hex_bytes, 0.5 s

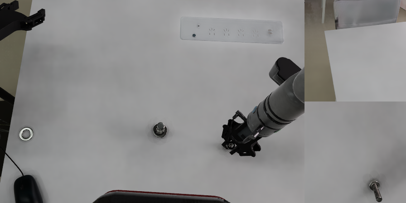R 180 709 103, -18 97 -16, 68 0 -73, 18. L -293 638 411, 26 58 77, 95 0 -32, 62. Camera 801, 0 96 28, 100 0 0

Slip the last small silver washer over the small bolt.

8A27FB855800800800C70800800800800800800000
